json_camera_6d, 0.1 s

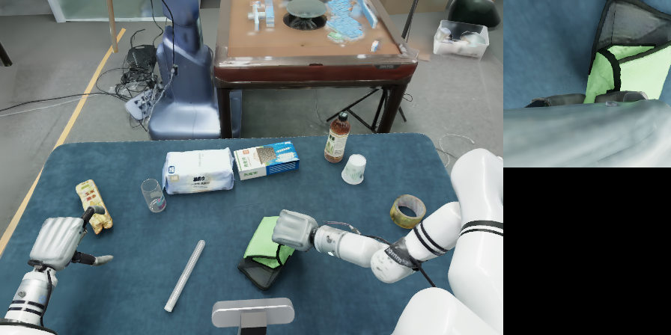R 112 204 886, 14 57 81, -90 -27 35, 0, tips 0 106 108, -12 115 137, -19 82 91, -37 86 78, -52 84 64. L -355 160 785, 36 12 93, -25 -94 22, 94, tips -40 68 141, -42 151 157, -7 82 92, 3 93 75, 22 93 73. Camera 910, -1 -65 -76
{"right": {"position": [0.112, 0.204, 0.886], "rotation": [-0.413, 0.776, -0.476, -0.900, -0.266, 0.346], "gripper": 0.000, "thumb": [0.000, 0.106, 0.108], "index": [-0.012, 0.115, 0.137], "middle": [-0.019, 0.082, 0.091], "ring": [-0.037, 0.086, 0.078], "little": [-0.052, 0.084, 0.064]}, "left": {"position": [-0.355, 0.160, 0.785], "rotation": [-0.900, 0.314, 0.304, -0.253, -0.941, 0.224], "gripper": 0.094, "thumb": [-0.040, 0.068, 0.141], "index": [-0.042, 0.151, 0.157], "middle": [-0.007, 0.082, 0.092], "ring": [0.003, 0.093, 0.075], "little": [0.022, 0.093, 0.073]}}

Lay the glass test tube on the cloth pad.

{"right": {"position": [0.112, 0.204, 0.887], "rotation": [-0.413, 0.776, -0.477, -0.900, -0.266, 0.347], "gripper": 0.000, "thumb": [0.000, 0.106, 0.109], "index": [-0.012, 0.115, 0.137], "middle": [-0.019, 0.082, 0.091], "ring": [-0.037, 0.086, 0.078], "little": [-0.052, 0.084, 0.064]}, "left": {"position": [-0.355, 0.160, 0.785], "rotation": [-0.900, 0.314, 0.304, -0.253, -0.941, 0.224], "gripper": 0.092, "thumb": [-0.040, 0.068, 0.141], "index": [-0.042, 0.151, 0.157], "middle": [-0.007, 0.082, 0.092], "ring": [0.003, 0.093, 0.075], "little": [0.022, 0.093, 0.073]}}
